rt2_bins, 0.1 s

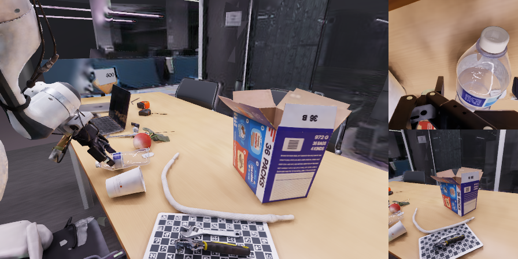R 306 531 45, 54 -20 -82, 30 95 -3, 88. Camera 166 -208 454, 53 76 -38, 82 -57 0

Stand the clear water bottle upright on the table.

0 129 128 126 128 127 128 0
